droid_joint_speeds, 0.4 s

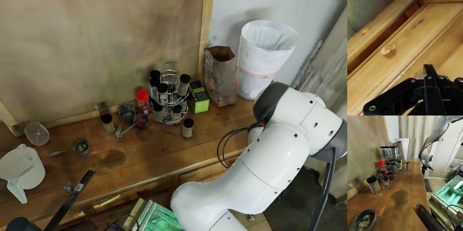R joints -21 39 10 -135 55 154 -77, 411 -14 -176, -2 49 -87, -17 86 48, 0. Camera -186 25 898, 56 28 -78, 46 -89 2

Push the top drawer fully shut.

[0.02, -0.01, 0.01, 0.01, -0.01, -0.01, 0.03, 1.00]
